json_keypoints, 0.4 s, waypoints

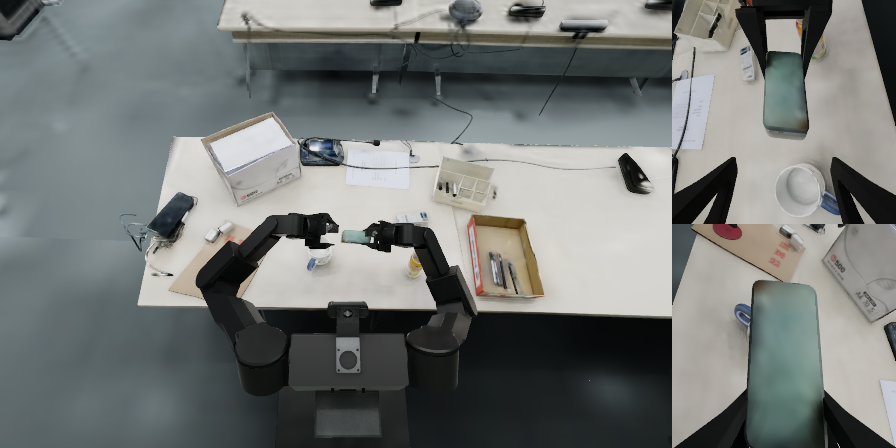R 436 -70 251, 25 76 -60, 94 -5 33, 40. L 423 43 306, 22 -67 -71, -94 6 -35, 68. Camera -127 28 1358, 49 0 -87, 0 -100 0
{"right": {"points": [405.4, -161.5, 323.3, 407.2, -68.7, 241.4, 464.1, -71.7, 261.5]}, "left": {"points": [396.4, 123.2, 390.8, 381.4, 45.1, 290.6, 464.3, 40.1, 321.2]}}

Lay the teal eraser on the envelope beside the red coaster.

{"right": {"points": [405.3, -161.4, 323.4, 412.3, -69.0, 243.2, 459.1, -71.5, 259.8]}, "left": {"points": [412.5, 65.8, 341.5, 397.2, -13.2, 241.9, 481.4, -17.0, 272.2]}}
